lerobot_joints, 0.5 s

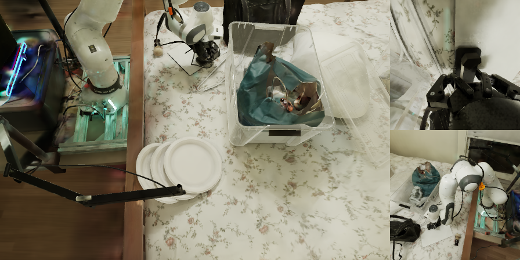R joints 27 38 3 -131 -9 179 3, 473 287 6, 15 11 -98, -59 81 0, 61. Camera 310 -715 1068, 4 46 -89, 100 -8 1
{"j1.pos": 26.5, "j2.pos": 37.8, "j3.pos": 2.6, "j4.pos": -130.5, "j5.pos": -9.2, "j6.pos": 178.7, "j7.pos": 2.6, "grip.pos": 69}

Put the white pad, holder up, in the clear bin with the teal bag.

{"j1.pos": 24.4, "j2.pos": 29.9, "j3.pos": 4.4, "j4.pos": -136.5, "j5.pos": -8.6, "j6.pos": 175.8, "j7.pos": 2.4, "grip.pos": 24}
